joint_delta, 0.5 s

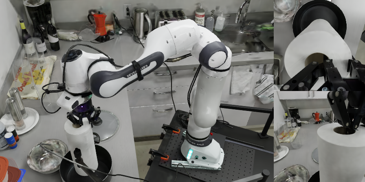R joints 14 -4 26 -110 2 105 -86, 403 354 360, -2 0 -100, -80 -60 2, 26. Camera -77 952 1165, 31 -71 -64, -92 -40 0

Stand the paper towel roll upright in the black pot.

R501506503400492617523474
